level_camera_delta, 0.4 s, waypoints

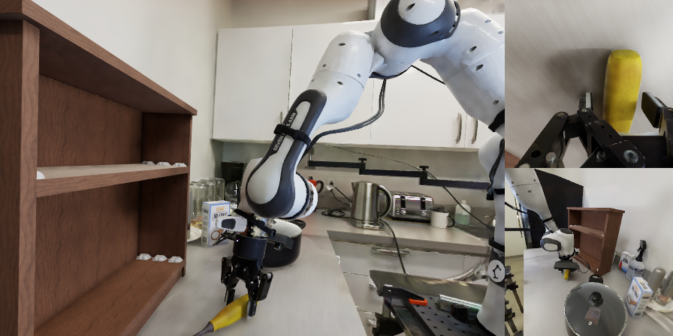R -12 338 533, -13 98 -17, 77 0 -64, 59. Camera 354, 0 4 100, 100 -5 0

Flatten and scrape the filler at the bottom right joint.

R499500500500500500499
